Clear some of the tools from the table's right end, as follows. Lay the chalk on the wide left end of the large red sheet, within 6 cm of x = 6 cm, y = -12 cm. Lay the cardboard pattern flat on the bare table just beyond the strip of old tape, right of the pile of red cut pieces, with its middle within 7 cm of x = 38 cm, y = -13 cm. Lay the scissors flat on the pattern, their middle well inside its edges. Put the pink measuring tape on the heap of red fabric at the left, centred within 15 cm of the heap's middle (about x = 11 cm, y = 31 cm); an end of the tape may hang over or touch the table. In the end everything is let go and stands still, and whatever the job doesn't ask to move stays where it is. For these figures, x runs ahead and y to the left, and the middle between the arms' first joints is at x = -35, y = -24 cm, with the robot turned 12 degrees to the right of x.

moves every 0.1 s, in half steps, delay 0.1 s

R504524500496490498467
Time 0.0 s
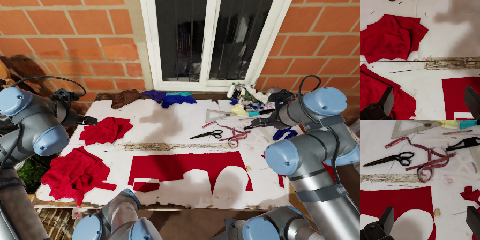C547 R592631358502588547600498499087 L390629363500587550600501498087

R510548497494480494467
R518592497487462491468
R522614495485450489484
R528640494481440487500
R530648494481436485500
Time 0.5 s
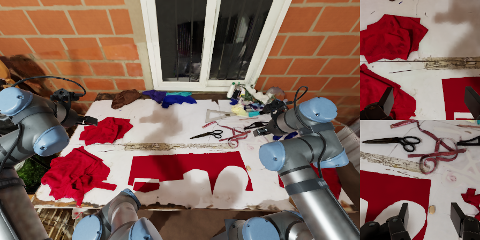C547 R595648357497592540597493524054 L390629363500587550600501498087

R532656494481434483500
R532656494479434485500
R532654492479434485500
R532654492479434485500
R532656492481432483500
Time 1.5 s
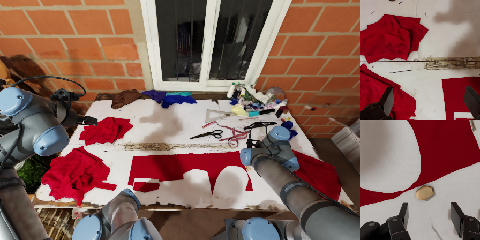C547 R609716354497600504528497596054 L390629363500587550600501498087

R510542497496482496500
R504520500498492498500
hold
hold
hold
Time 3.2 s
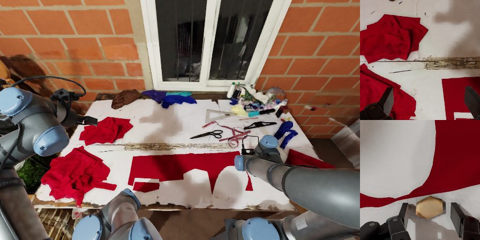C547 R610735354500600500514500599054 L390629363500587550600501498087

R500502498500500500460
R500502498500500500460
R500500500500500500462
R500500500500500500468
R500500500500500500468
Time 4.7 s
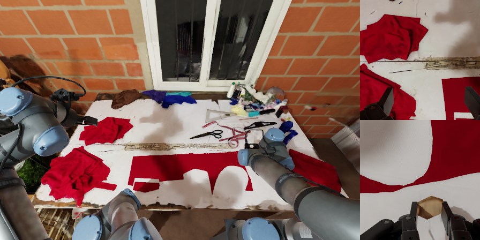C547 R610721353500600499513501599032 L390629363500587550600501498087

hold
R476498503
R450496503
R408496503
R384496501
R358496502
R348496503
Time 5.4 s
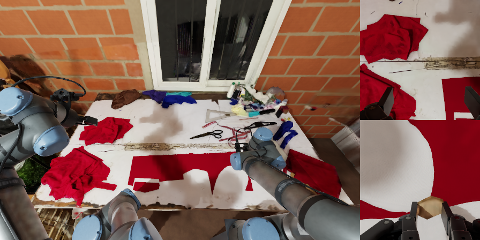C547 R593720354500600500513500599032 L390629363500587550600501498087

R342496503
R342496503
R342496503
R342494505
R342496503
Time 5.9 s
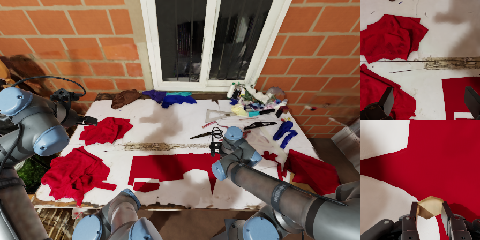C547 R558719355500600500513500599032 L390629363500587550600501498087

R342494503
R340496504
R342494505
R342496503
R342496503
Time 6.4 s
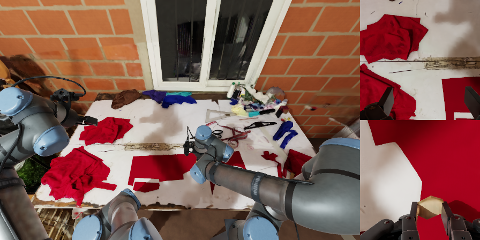C547 R522717357500600500513500599032 L390629363500587550600501498087

R342496503
R342496505
R342496503
R342498503
R342496503
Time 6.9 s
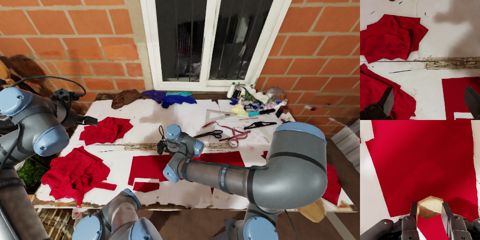C547 R482716358500600500513500599032 L390629363500587550600501498087

R342496505
R344496503
R342498503
R374534502
R402570502
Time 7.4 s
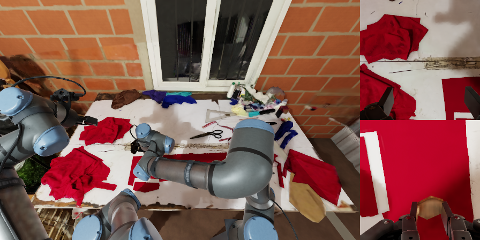C547 R450715359500600500513500599032 L390629363500587550600501498087

R454592501
R478582501
R502562500
R502548500
R502524500
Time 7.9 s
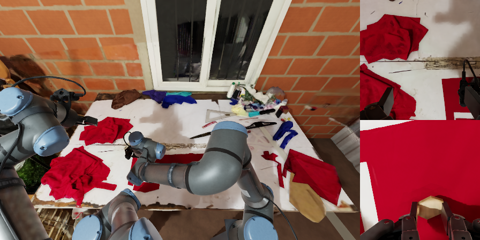C547 R441732359500600500513500599032 L390629363500587550600501498087

R502512500
hold
hold
hold
R500500500500500500523
R500500500500500500523
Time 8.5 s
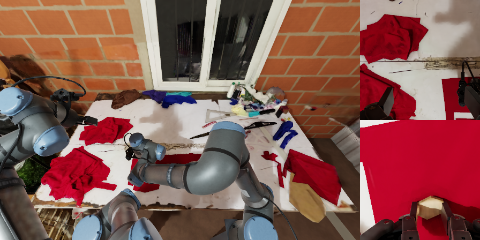C547 R441734359500600500513500599032 L390629363500587550600501498087

R500500500500500500523
R500500500500500500517
hold
hold
hold
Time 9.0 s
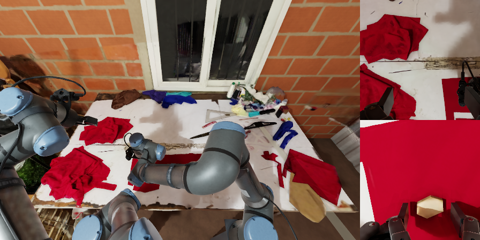C547 R441734359500600500513500599054 L390629363500587550600501498087

R500474502500500500489
R502450502500500500489
R519416517500496500490
R538402532500492500500
R576426564500486500500
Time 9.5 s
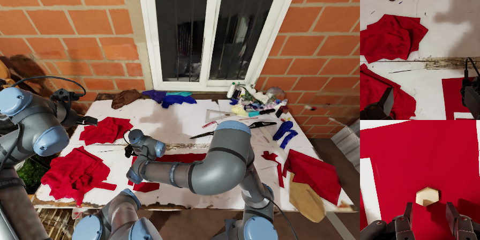C547 R443725360500600500512500599044 L390629363500587550600501498087

R601460582500482500500
R622496597500480500500
R620502597500480502500
R622508599500480502500
R620506599500480500500
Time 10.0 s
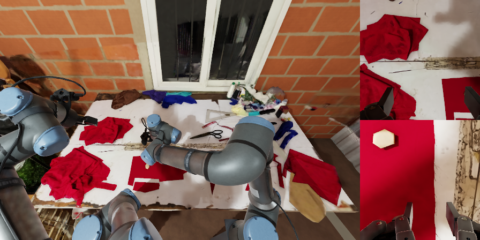C547 R467718379500600499498501600044 L390629363500587550600501498087

R622506597502480500500
R620508597502480500500
R622510597500478500500
R620510599500478500500
R622510599500480500500
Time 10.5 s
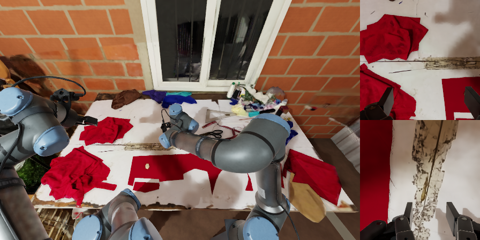C547 R494720402500600500482500598044 L390629363500587550600501498087

R622510597500480500500
R622510599500480500500
R622510597500478500500
R622510597500480500500
R620510597500480500500
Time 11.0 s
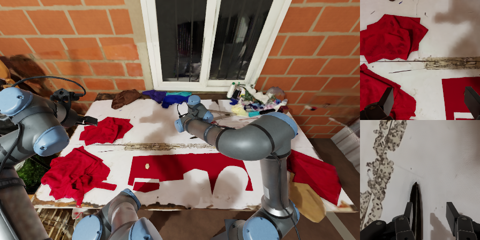C547 R522723424500600500466500594044 L390629363500587550600501498087

R614510591500482500500
R605510586500482500500
R584508565500486500500
R565506552500488500500
R534502526500494500500
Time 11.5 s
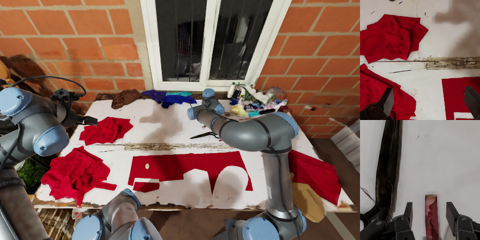C547 R545725442500600500454500589044 L390629363500587550600501498087

R513500511
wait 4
R498518502
R498534504500498500500
R498548504
R500546502
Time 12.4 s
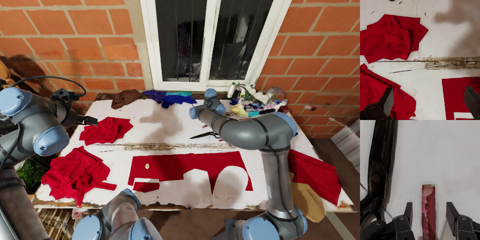C547 R548728445500600500452500588044 L390629363500587550600501498087

R500538500
R500530500
R500518500
R500510500
hold
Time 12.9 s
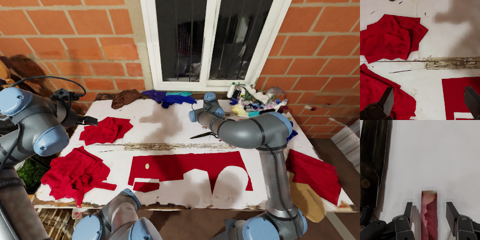C547 R548735445500600500451500587044 L390629363500587550600501498087

hold
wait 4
R500500498500500500460
R500500498500500500460
R500498498500500500460
R500496502500500500473
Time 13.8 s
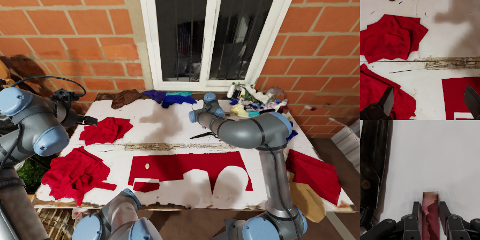C547 R548735445500600500451500587024 L390629363500587550600501498087

R500496502500500500479
R500496502500500500479
R492486498500500500479
R484472497
R484446497
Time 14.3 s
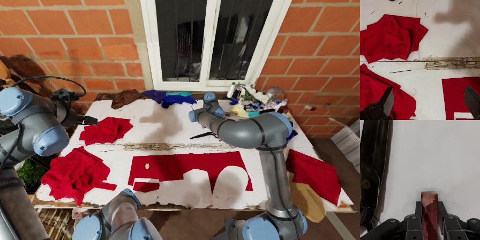C547 R547734445500600500451500587021 L390629363500587550600501498087

R492430498
R498430500
R498440500
R498466500
R498484502
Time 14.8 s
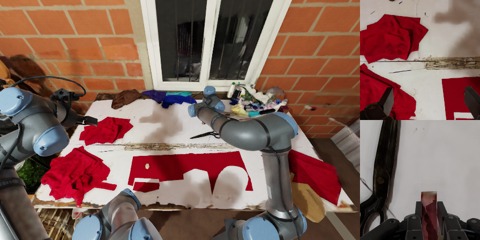C547 R546721445500600500451500587021 L390629363500587550600501498087

hold
hold
hold
hold
R477498489500512500490
R457496477500524500490
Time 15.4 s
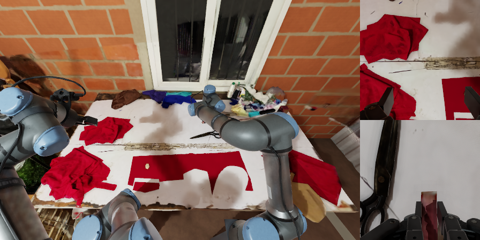C547 R545720445500600500452500588021 L390629363500587550600501498087

R419490459500544500490
R401484450500554500490
R378482441500566500490
R374482437500568500490
R370480436500572500490
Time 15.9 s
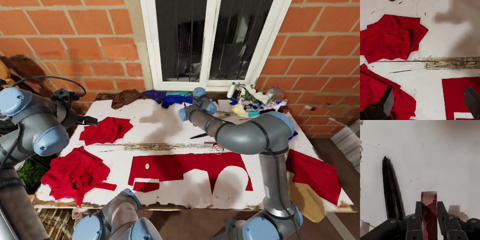C547 R525718435500600500488501599021 L390629363500587550600501498087

R370480434500572500490
R370480434500572500490
R370482434500570500490
R370482434500570500490
R370482434500572500490
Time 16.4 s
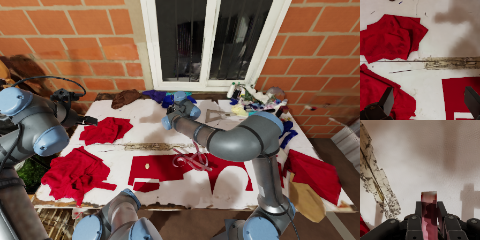C547 R495714420500600499543500590021 L390629363500587550600501498087

R366482434500572500490
R362486432498572500490
R358492430496572500490
R357496428494572498490
R357500426492570498490
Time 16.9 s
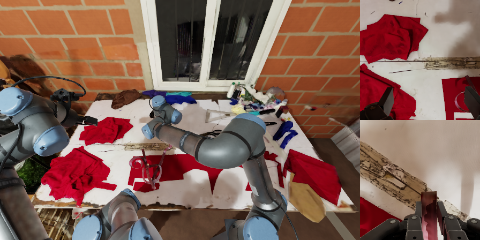C547 R464711404500600498585501552021 L390629363500587550600501498087

R357502426490568499490
R357508426490564501490
R357508428488564501490
R357514428486562501490
R357514428484560501490
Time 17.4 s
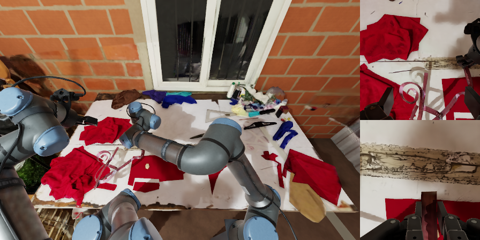C547 R431712388497600491600503502021 L390629363500587550600501498087

R357518428484558501490
R355518426484558501490
R357520428484558501490
R357518426484558501490
R376532437486550501490
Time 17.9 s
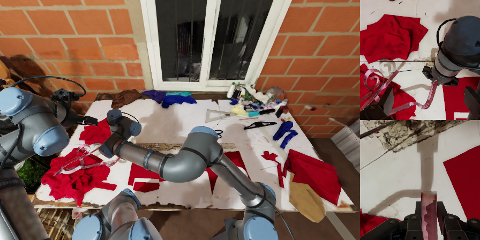C547 R399716371489598481590501456021 L390629363500587550600501498087

R393544446488544501490
R440564472494524500490
R473570488498512500490
R500562498
R500548500
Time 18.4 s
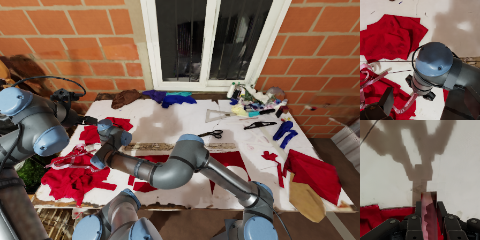C547 R382727363484596478577498436021 L390629363500587550600501498087

R500524500
R500514500
R502504500
hold
hold
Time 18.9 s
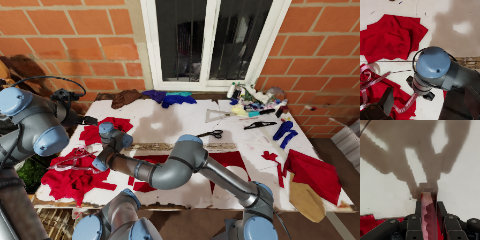C547 R382731363484596478577498436021 L390629363500587550600501498087

hold
hold
R500500500500500500529
R500498500500500500529
R500498500500500500529
R500498500500500500520
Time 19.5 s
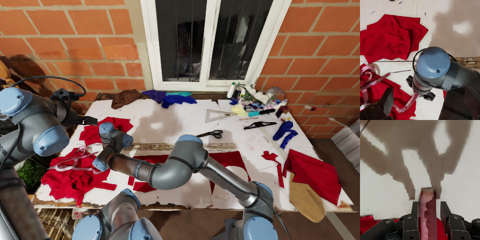C547 R382732363484596478577498436036 L390629363500587550600501498087

R500498500500500500508
hold
hold
R504472508
R511448513500498502500
R538416530504488502500
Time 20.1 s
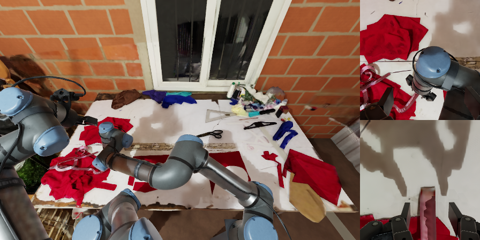C547 R382729363484596478577498436050 L390629363500587550600501498087

R561402540508480504500
R599410550514464503500
R623426553516454505500
R643444548518446503500
R645446543518448503500
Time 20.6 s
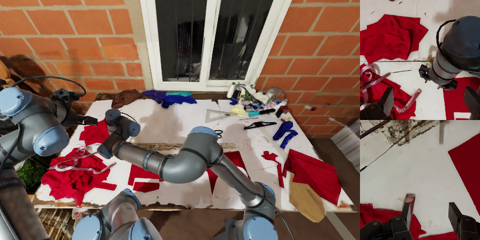C547 R401711372487598483590505457050 L390629363500587550600501498087

R648452533518448501500
R654456531516448499500
R656464523514448499500
R658472521510452499500
R657482517506458500500
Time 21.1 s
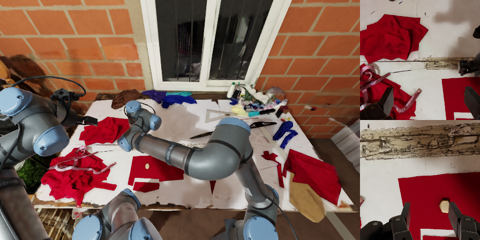C547 R436701379492599491600508497050 L390629363500587550600501498087

R659488517504462498500
R659496515500468500500
R661500510496472500500
R661508504490478503500
R658512501488482505500
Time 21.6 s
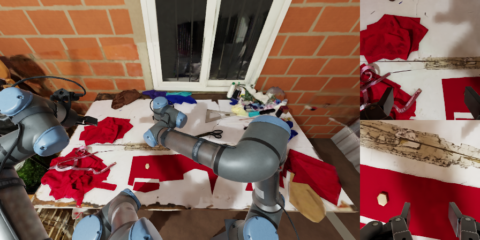C547 R472699382494599489597508524050 L390629363500587550600501498087

R658518495487488509500
R658518491485490509500
R657520483481496513500
R657520479479502515500
R655520471477510523500
